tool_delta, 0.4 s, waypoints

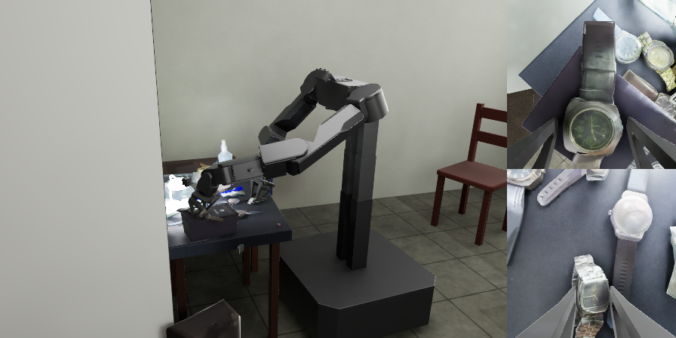R 8 811 1855, -43 87 -24, -56 -6 82, 33. L -200 736 1544, -30 94 15, 45 0 89, 71. Camera 832, 0 34 94, 100 0 0

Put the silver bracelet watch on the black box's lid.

R555491439501501500490 L490489433499500501501
